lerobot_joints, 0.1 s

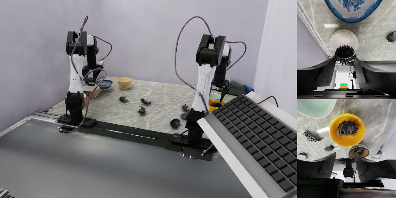R joints -11 105 86 -71 0 3, 299 -361 114, -1 0 -100, -25 -97 0, 69. L joints 17 116 102 -77 0 18, 334 420 119, -2 -1 -100, -1 -100 1, 61. Camera -875 -388 592, 87 30 -40, 32 -95 0
{"right_j1.pos": -11.4, "right_j2.pos": 105.3, "right_j3.pos": 85.7, "right_j4.pos": -71.3, "right_j5.pos": 0.2, "right_j6.pos": 3.4, "right_grip.pos": 80, "left_j1.pos": 16.9, "left_j2.pos": 115.8, "left_j3.pos": 101.7, "left_j4.pos": -77.0, "left_j5.pos": 0.3, "left_j6.pos": 17.9, "left_grip.pos": 71}

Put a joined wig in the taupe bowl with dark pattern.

{"right_j1.pos": -8.4, "right_j2.pos": 100.4, "right_j3.pos": 80.0, "right_j4.pos": -69.4, "right_j5.pos": -0.2, "right_j6.pos": 20.2, "right_grip.pos": 79, "left_j1.pos": 17.2, "left_j2.pos": 115.9, "left_j3.pos": 92.2, "left_j4.pos": -66.5, "left_j5.pos": 0.2, "left_j6.pos": 18.3, "left_grip.pos": 62}
